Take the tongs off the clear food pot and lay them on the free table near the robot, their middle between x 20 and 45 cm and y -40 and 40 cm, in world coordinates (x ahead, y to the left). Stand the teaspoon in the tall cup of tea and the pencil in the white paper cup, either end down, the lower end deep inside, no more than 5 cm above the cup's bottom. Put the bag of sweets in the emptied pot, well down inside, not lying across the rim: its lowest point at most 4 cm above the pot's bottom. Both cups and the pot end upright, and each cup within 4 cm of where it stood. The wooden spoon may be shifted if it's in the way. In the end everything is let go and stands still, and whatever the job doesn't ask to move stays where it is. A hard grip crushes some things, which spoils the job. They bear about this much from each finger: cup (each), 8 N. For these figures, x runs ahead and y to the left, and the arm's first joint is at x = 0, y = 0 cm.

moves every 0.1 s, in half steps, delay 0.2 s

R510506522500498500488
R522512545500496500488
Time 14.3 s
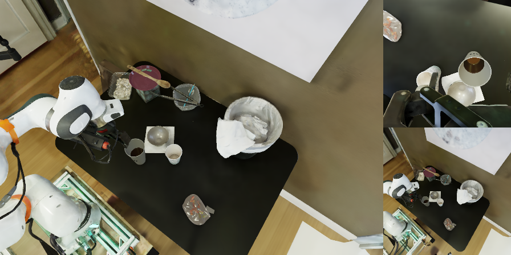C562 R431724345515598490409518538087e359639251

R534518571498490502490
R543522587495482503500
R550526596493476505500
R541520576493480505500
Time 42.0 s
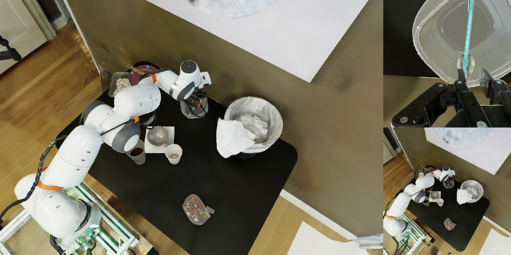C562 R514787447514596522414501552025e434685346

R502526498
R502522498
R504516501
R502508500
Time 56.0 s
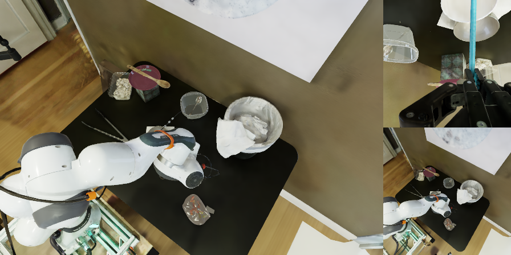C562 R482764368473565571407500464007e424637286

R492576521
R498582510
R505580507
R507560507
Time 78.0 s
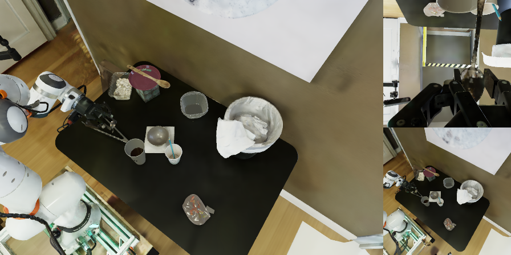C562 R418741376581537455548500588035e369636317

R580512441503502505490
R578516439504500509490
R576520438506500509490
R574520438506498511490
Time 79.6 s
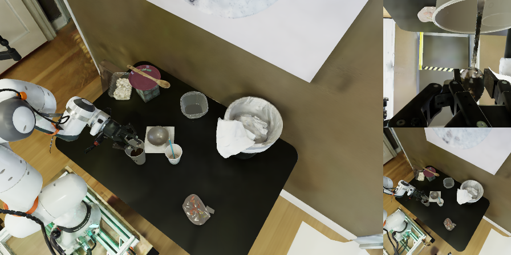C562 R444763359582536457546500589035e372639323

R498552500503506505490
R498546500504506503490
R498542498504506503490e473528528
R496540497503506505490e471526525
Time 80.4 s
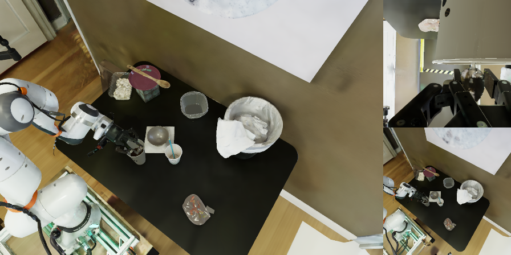C562 R444773359582537456547500588035e365646332

R498522498504504503490e471520513
R498516498
R496512497
R496510497
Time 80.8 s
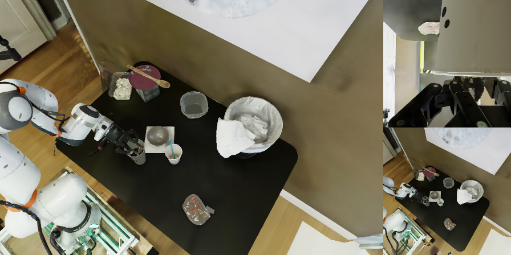C562 R444775359582537456547500588035e363647333

R498510498501504504490
R500508498
R500504498
hold
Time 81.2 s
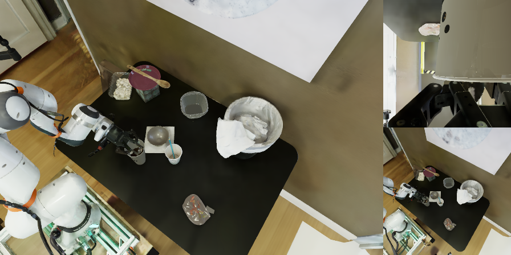C562 R444777359582537456548499588035e361648334

hold
hold
R498500500498500502514
hold
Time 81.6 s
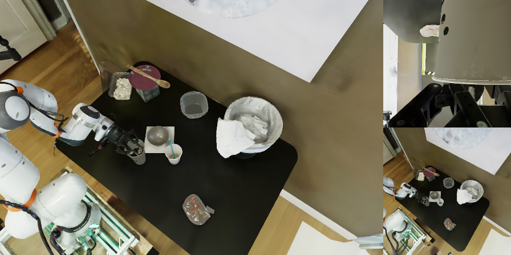C562 R444777359581538455548500587035e361649334

hold
R500500500500500500496
R500500500500500500489
R500500498500500500490
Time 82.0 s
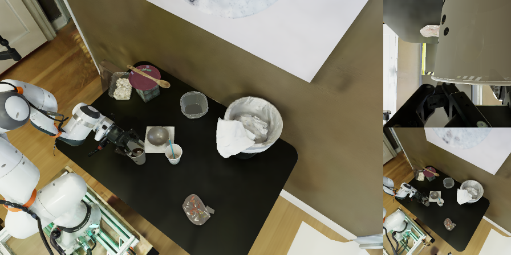C562 R443777359581538455548501588049e361649334

hold
hold
hold
hold
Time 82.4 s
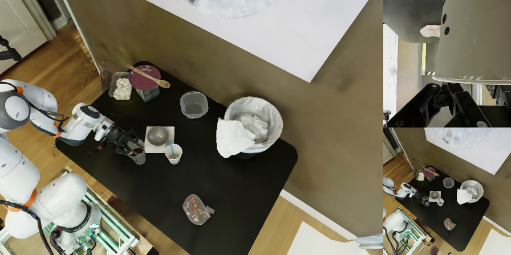C562 R443777359581538455548501588038e361649334

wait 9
R484484507
R468466519
R453440526
R439418532
R455424524502502502523e515454442
R476438510503502507523e522458447
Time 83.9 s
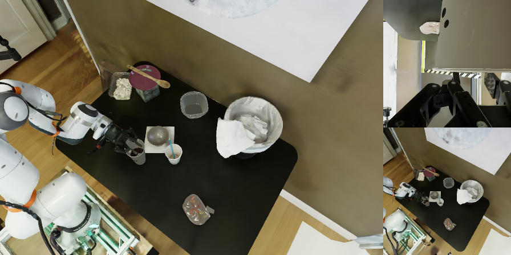C562 R441773361582536455548500588038e361647332

R519466487504506511521
R551486466503506517511
R560500462503506517500
R568510459506504521500
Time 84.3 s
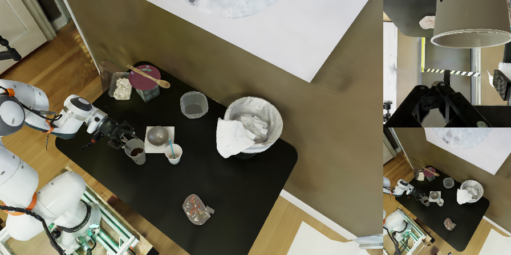C562 R439766363581538455549500587060e363643326

R572518462508504526500
R576520461509506530500
R558514472508504526500
R560514472509504528500
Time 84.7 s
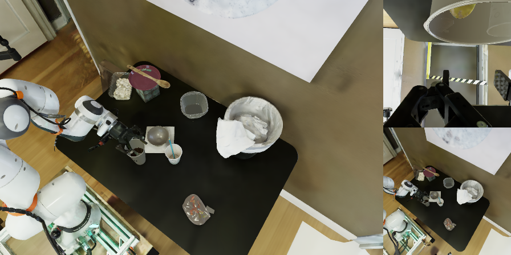C562 R450767357576544452552503585061e369640325

R562516472509504528500
R571520468509506530500
R557514476508504526500
R561514474508504526500
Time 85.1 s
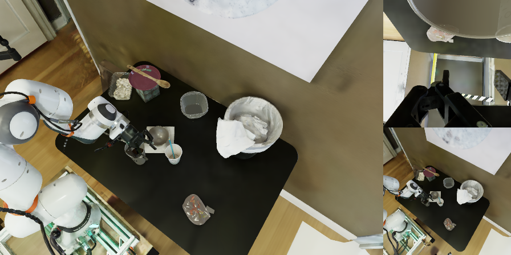C562 R460770351568554450555508583061e377638324

R563514475508504526500
R572518470509506528500
R561512476508506524500
R567512477508506524500
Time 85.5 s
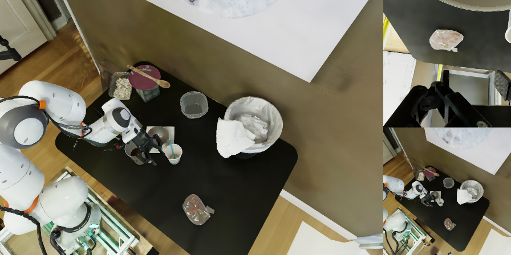C562 R470773345559563449557513581061e384637323

R571512480508506524500
R580516476508508526500
R568512482505506519500
R573514481505504517500
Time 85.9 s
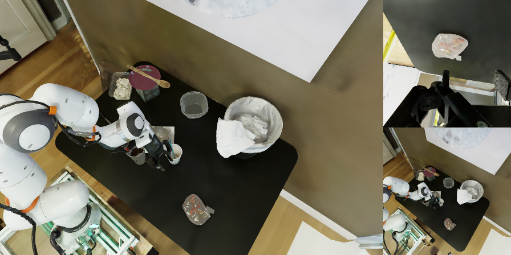C562 R479776339548572449558518579061e390638323

R575518481505504517500
R582522476507504519500
R570518482505504515500
R575520477507504516500
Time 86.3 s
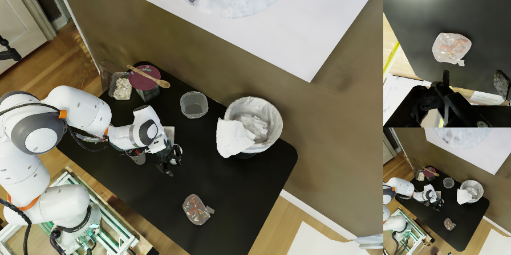C562 R488778334538578450560521577061e397639324

R575522477507504516500
R582524472509504518500
R571520478508502514500
R574522475510502512500
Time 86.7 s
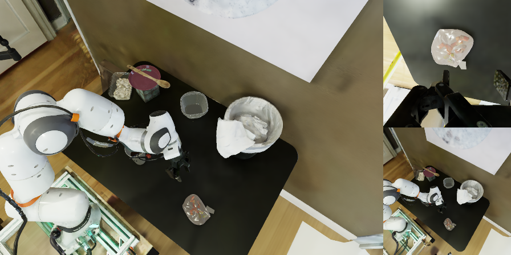C562 R498780328529583451560524576061e405642326

R574524473512502512500
R579528467516502513500
R568524474512500510500
R567524467515500509500
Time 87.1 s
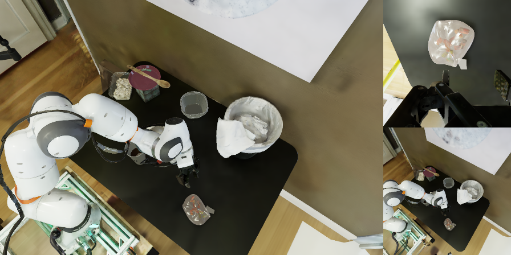C562 R508783322521587455560524576061e413644325

R566528463517500509500
R570532460521502510500
R559528468517502509500
R558530460519502507500
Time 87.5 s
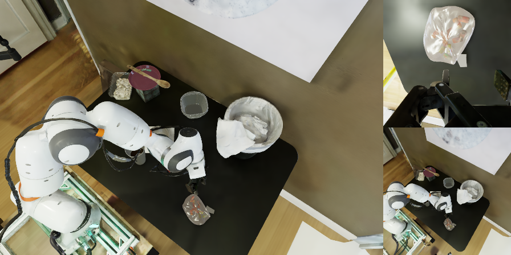C562 R516785314516591462560522577061e421646322

R554534457523500508500
R556540449527500509500
R543532463521500506500
R536538456523502506500
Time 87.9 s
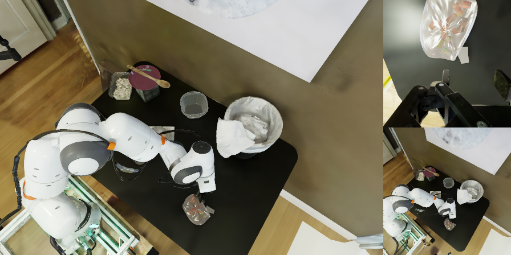C562 R523789306511595471561517577061e430649316

R528544456525502507500
R523552451529502509500
R516562444529502509500
R512564447525502509500
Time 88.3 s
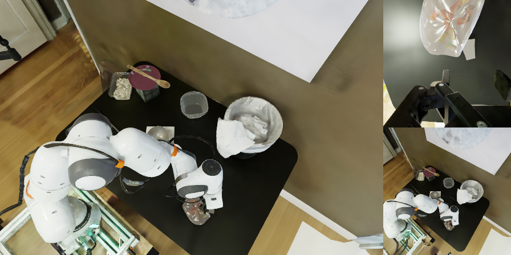C562 R527793297506598482562510578061e437651308

R507564459521502506500
R505558474517500505500
R506546489513500504500
R506542499510500502500
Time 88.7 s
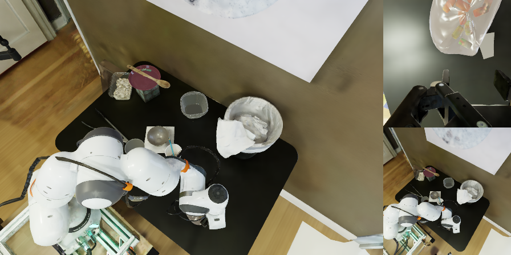C562 R527801287501600493563504578061e444654298

R507538505508500501500
R506536509506500499500
R506534509
R507532507
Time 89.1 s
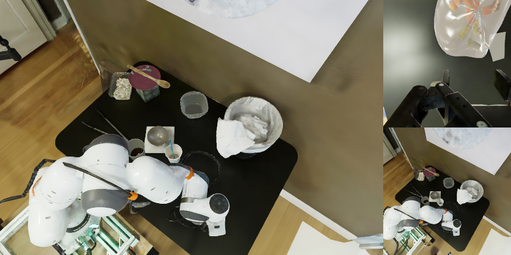C562 R527805284499600497563502578061e447657295

R507532505504500499500
R508530503
R508528503
R509522506
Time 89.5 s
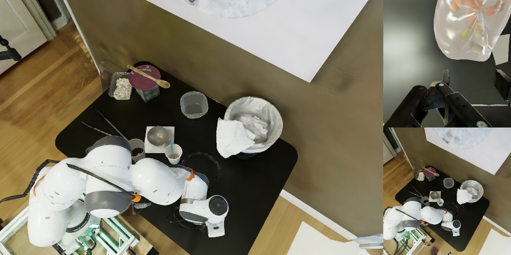C562 R526809284499600498563502578061e448658294

R509516508
R510512510
R508510510
R508510510
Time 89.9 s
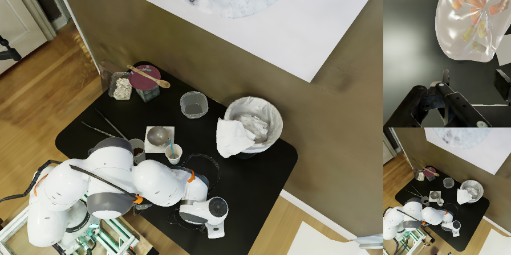C562 R526810283499600498563502578061e449659294

R507510507
R505510505
R502506500
hold
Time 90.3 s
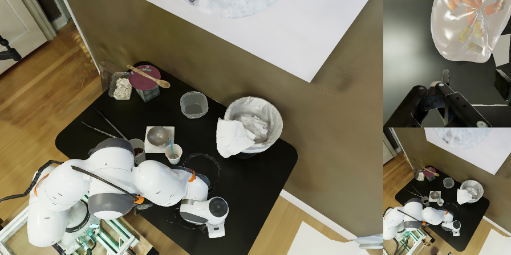C562 R527811284500600500563500578061e450660294

hold
hold
hold
hold
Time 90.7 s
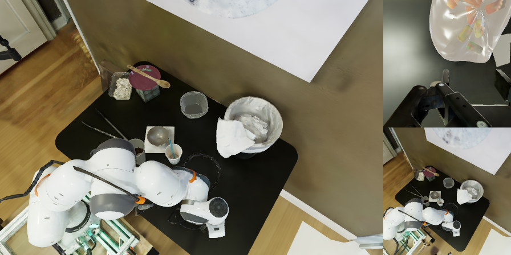C562 R527812284500600500563500578061e450661294

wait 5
R501504506502492502500
R504510511502484502500
R506524513502478502500
R508538514500476502500
R507548507498482502500
R506556499498488500500
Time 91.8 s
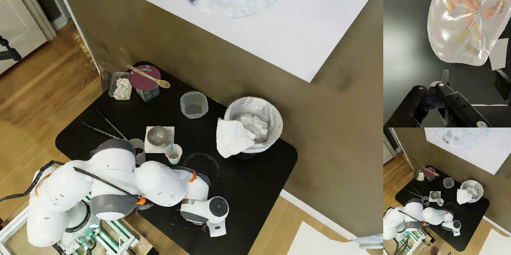C562 R528813286500600501557499582061e451661293

R495546493498492500500
R484536489
R473522489498500500500
R467510490
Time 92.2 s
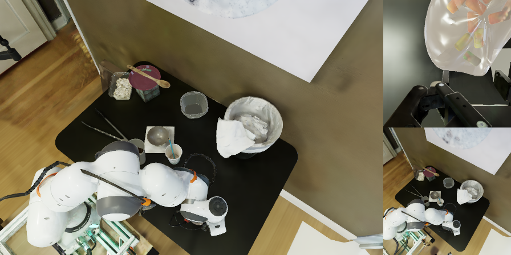C562 R527818287499600501552499585061e453665293

R448504493498512500500
R434500494498522502500
R417496499498534502500
R400496502500544502500
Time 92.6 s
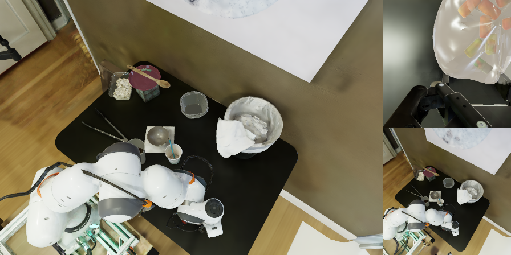C562 R524821286500600501554499584061e454665293

R388496510498548502500
R383496516497548504500
R382496524497548504500
R383498528499548504500
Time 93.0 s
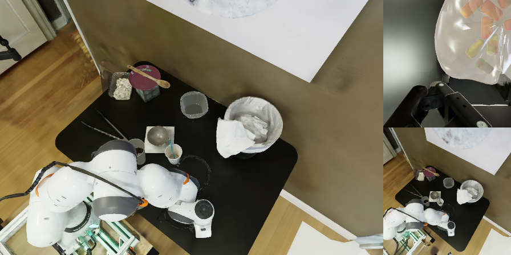C562 R515821286501600501568498573061e451662293

R395498528499544504500
R408498526499538506500
R423498523497532506500
R435498521497528504500
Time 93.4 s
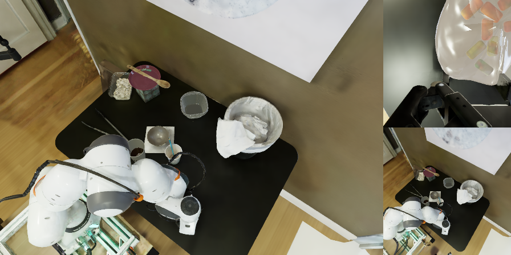C562 R502820289501600501582498557062e448658295

R452500516497520504500
R463500512499512504500
R476482500499508504500
R485466491500508502500
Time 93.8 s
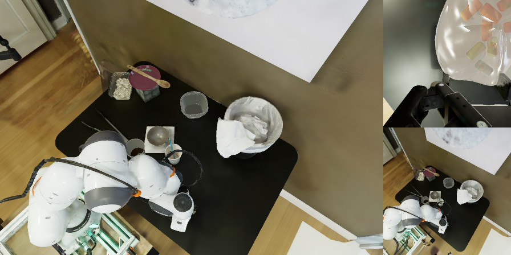C562 R496820291501600501587499549061e446656297

R488444490500508502500
R489426492500506502500
R484406511499506504500e419430520
R476394530
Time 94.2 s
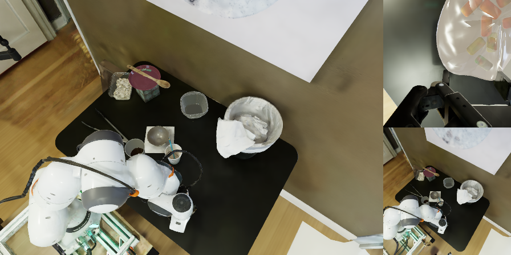C562 R496818290501600501588499547061e444654297

R469382549
R463376560
R460390554
R462408542
